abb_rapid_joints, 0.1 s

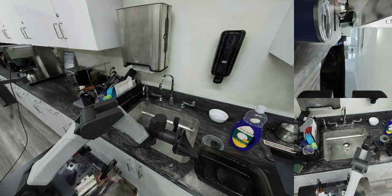R joints -31 143 84 55 54 -86, 381 -423 290, 9 -99 -5, 1 -5 100, 3. Camera 73 -404 721, 72 46 -52, 52 -85 -3
MoveAbsJ [-31.3,143.3,83.6,54.6,53.5,-86.2], vmax, fine, tool0;
g_MoveTo 3.1;

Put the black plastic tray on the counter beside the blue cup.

MoveAbsJ [-31.7,148.4,86.5,56.3,53.5,-86.4], vmax, fine, tool0;
g_MoveTo 0.0;
